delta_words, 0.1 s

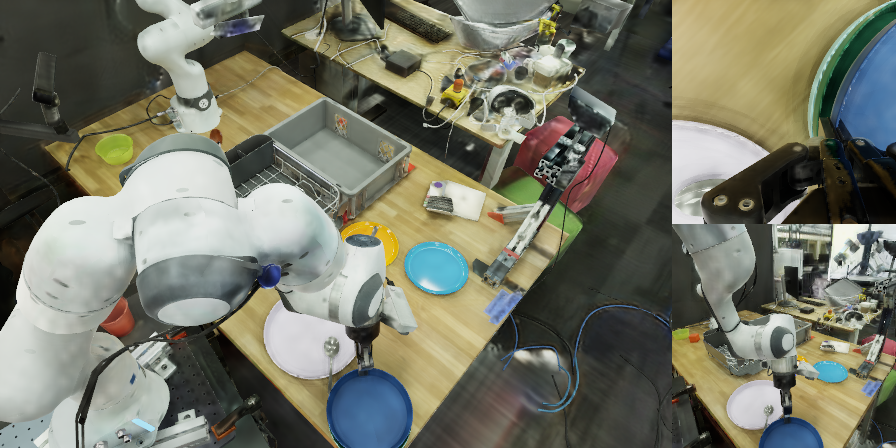R 62 993 388, 5 93 -37, 11 -37 -92, 3. Camera 1048, 0 77 64, 100 0 0

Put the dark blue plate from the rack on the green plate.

R right 3 down 10 tipaway 0 close 3
